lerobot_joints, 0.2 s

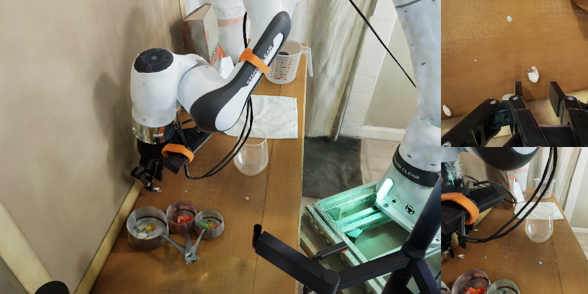R joints 30 36 41 -111 -46 138 63, 242 597 29, 14 9 -99, -61 79 -1, 34. Camera -415 715 680, 70 -32 -64, -41 -91 0
{"j1.pos": 30.3, "j2.pos": 35.6, "j3.pos": 41.4, "j4.pos": -111.0, "j5.pos": -45.6, "j6.pos": 137.6, "j7.pos": 62.5, "grip.pos": 39}

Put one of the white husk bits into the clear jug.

{"j1.pos": 29.7, "j2.pos": 36.4, "j3.pos": 41.6, "j4.pos": -111.1, "j5.pos": -45.6, "j6.pos": 138.6, "j7.pos": 60.9, "grip.pos": 39}
